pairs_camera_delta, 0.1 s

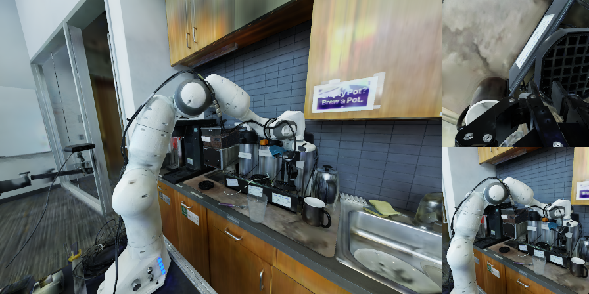R 352 173 701, 7 97 23, 22 -24 95, 22. Camera 625, -2 -98 -19

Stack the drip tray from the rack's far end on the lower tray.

position x=-4 y=-9 z=+11 rotation rx=+2.4 ry=-0.6 rz=+0.4 grip=+1
